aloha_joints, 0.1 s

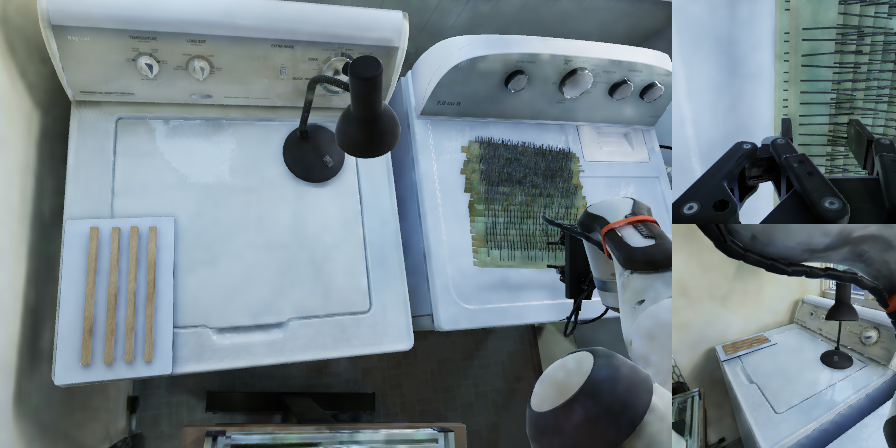R joints -26 26 -20 -113 32 143 19, 468 -443 68, 22 2 -98, 98 4 22, 47. Camera 278 222 875, 26 -20 -95, 2 -98 21
[-0.461, 0.460, -0.347, -1.978, 0.552, 2.501, 0.328, 0.53]

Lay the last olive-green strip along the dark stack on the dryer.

[-0.454, 0.477, -0.356, -1.962, 0.540, 2.497, 0.349, 0.42]
